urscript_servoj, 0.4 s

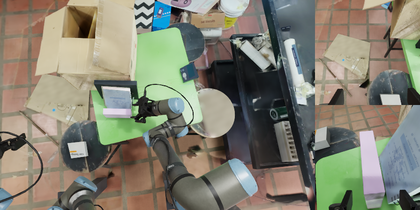R joints -69 -104 -127 -13 129 -47, 487 -83 176, 11 73 -68, 98 -20 -6, 68. L joints -45 -55 -110 -85 73 40, 376 378 461, 47 1 -88, 3 -100 0, 87. Camera 286 -150 1270, 20 -7 -98, -10 -99 5
servoj([-1.2077, -1.8192, -2.2087, -0.2325, 2.2584, -0.8283]) # right
rq_move(58) # right
servoj([-0.7817, -0.9596, -1.9133, -1.4794, 1.2696, 0.6969]) # left
rq_move(1) # left

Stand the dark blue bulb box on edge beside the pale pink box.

servoj([-1.2138, -1.8108, -2.2082, -0.2408, 2.2590, -0.8114]) # right
rq_move(56) # right
